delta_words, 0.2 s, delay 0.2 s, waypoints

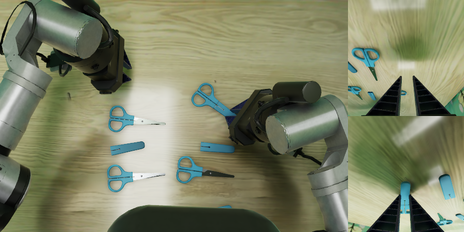R 122 1123 224, -28 94 20, -58 0 -81, 17. L -97 1081 304, 26 97 0, 3 0 100, 23. Camera 1136, 0 98 19, 100 0 0

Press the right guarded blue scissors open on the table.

R up 7 cw 1 close 17 L away 1 tipaway 0 close 1
